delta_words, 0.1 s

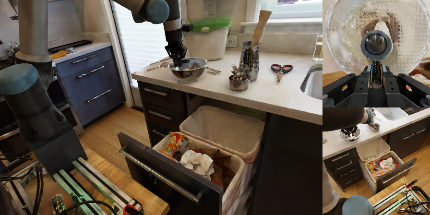R 40 284 872, 5 100 3, 63 0 -78, 16. Camera 382, -7 51 86, 99 13 0

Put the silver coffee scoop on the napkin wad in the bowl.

R left 2 down 13 away 1 tipaway 0 close 16
